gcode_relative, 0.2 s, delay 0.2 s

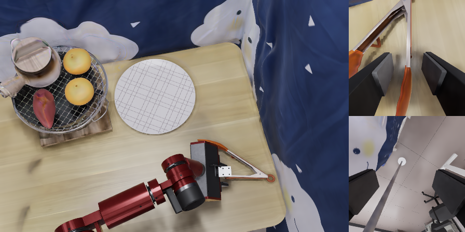R 289 -433 206, -1 0 -100, 61 -79 0, 78. L 307 -111 41, 6 -50 -87, -100 2 -8, 41. Camera 48 39 1259, 35 -2 -94, -6 -100 0

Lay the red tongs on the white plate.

T2 G91 G1 X0.6 Y-1.1 Z-2.0 A0.0 B0.0 C0.0 S40.6
